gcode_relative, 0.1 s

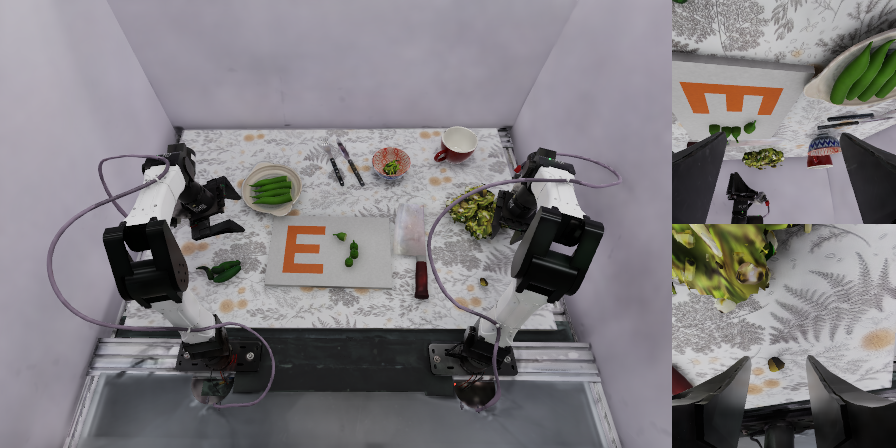R 296 -412 89, 12 -2 -99, -33 -95 -2, 44. L 329 284 134, 13 -26 -96, 97 24 7, 93. Camera -198 2 934, 53 2 -85, 2 -100 -2

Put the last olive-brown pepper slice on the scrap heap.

T1 G91 G1 X-13.2 Y5.3 Z-3.5 A0.2 B0.8 C-1.4 S44.2
T2 G91 G1 X0.0 Y0.0 Z0.0 A0.0 B0.0 C0.0 S92.7
